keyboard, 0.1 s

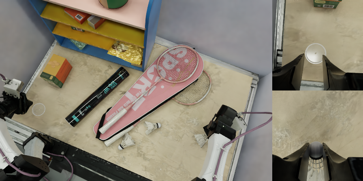R 348 955 85, 41 91 5, 38 -12 -92, 22. L -503 912 233, 21 71 67, 96 -1 -29, 32. Camera 1047, 0 95 30, 100 0 0

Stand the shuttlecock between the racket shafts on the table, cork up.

R> d2 r2 s6 i1 e1 l4 x22
